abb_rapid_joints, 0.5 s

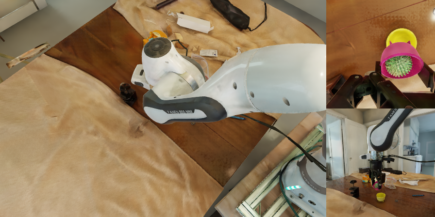R joints 74 25 -50 -125 23 139 -69, 518 214 101, 4 -7 -100, -98 20 -5, 59. Camera 186 478 896, 36 -28 -89, -65 -76 -2
MoveAbsJ [73.7,25.2,-50.4,-124.6,22.6,139.0,-68.9], vmax, fine, tool0;
g_MoveTo 59.5;

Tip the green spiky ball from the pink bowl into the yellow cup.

MoveAbsJ [79.7,35.4,-54.4,-120.0,1.1,126.9,-63.7], vmax, fine, tool0;
g_MoveTo 18.8;
